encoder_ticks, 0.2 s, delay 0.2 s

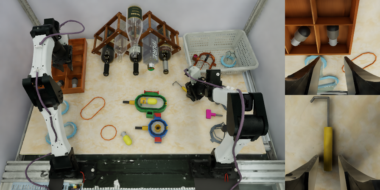R joints 1 98 45 2 -28 -32, 378 -241 19, 55 48 -69, 66 -75 0, 33. L joints 8 135 140 -83 1 2, 461 371 135, 20 2 -98, 9 -100 0, 40. Camera -153 -37 957, 48 4 -87, 0 -100 -4
2059,3162,2566,2065,1729,1688,33,2136,3585,3643,1101,2059,2073,40

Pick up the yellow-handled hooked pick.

2059,3163,2566,2066,1734,1689,0,2136,3585,3643,1100,2059,2073,40
